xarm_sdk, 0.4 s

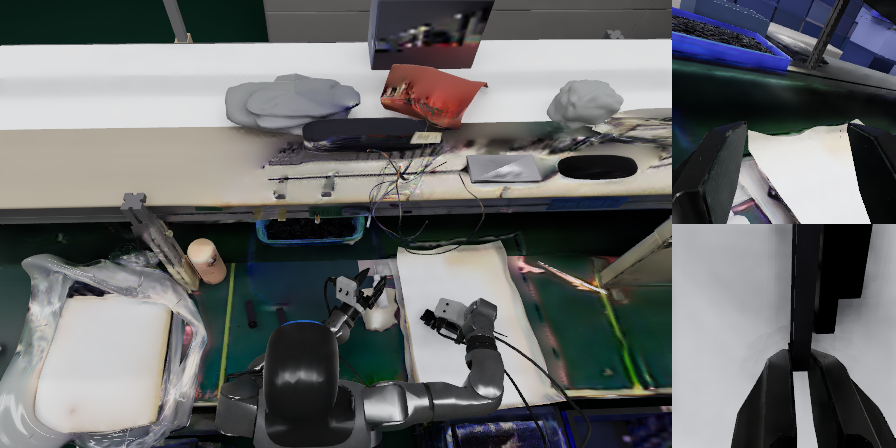R 192 -379 48, 0 1 -100, 86 -52 0, 7. L 316 -155 152, 79 -62 5, -58 -71 39, 49. Camera -96 -29 1101, 51 -3 -86, -4 -100 1
right.set_servo_cartesian([192.3, -379.5, 48.2, -179.9, -0.4, 58.8])
right.set_gripper_position(78)
left.set_servo_cartesian([316.1, -155.2, 151.7, 83.2, -66.8, 58.1])
left.set_gripper_position(509)

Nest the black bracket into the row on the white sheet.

right.set_servo_cartesian([191.2, -380.5, 52.4, -179.9, -0.5, 58.8])
right.set_gripper_position(340)
left.set_servo_cartesian([316.3, -155.1, 152.0, 83.3, -66.8, 58.0])
left.set_gripper_position(519)
